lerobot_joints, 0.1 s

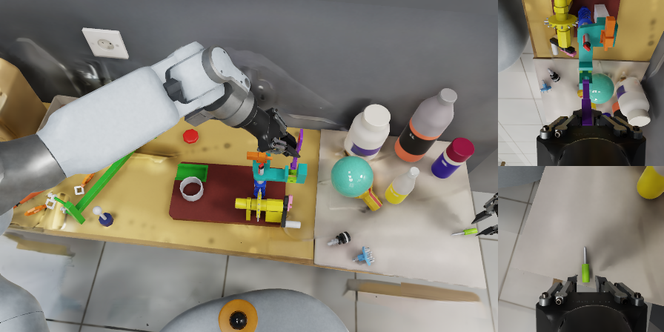R joints 62 1 -133 65 17 27 -63, 262 -640 39, -2 23 -97, 99 -10 -5, 29. L joints -33 -76 72 -77 120 -26 -53, 459 -194 271, -18 -61 -77, 95 -30 2, 16. Camera 84 -4 991, 45 -10 -89, -23 -97 0
{"right_j1.pos": 62.4, "right_j2.pos": 1.3, "right_j3.pos": -133.5, "right_j4.pos": 65.2, "right_j5.pos": 16.8, "right_j6.pos": 26.5, "right_j7.pos": -62.5, "right_grip.pos": 29, "left_j1.pos": -32.8, "left_j2.pos": -75.6, "left_j3.pos": 71.8, "left_j4.pos": -76.6, "left_j5.pos": 119.9, "left_j6.pos": -25.8, "left_j7.pos": -53.2, "left_grip.pos": 15}

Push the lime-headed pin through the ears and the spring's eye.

{"right_j1.pos": 62.4, "right_j2.pos": 3.4, "right_j3.pos": -137.1, "right_j4.pos": 64.9, "right_j5.pos": 18.6, "right_j6.pos": 27.2, "right_j7.pos": -60.0, "right_grip.pos": 29, "left_j1.pos": -32.8, "left_j2.pos": -75.6, "left_j3.pos": 71.8, "left_j4.pos": -76.6, "left_j5.pos": 119.9, "left_j6.pos": -25.8, "left_j7.pos": -53.2, "left_grip.pos": 0}
